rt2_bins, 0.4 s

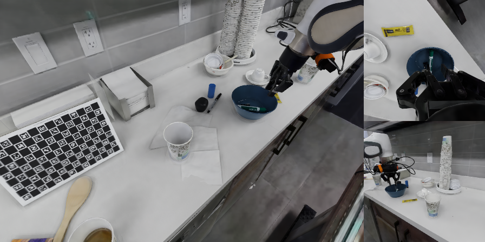R 487 -12 115, 14 13 -98, -69 73 0, 37. Camera 267 607 556, 52 -44 -73, -64 -77 1

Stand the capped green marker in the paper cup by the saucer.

0 128 128 128 128 128 128 145
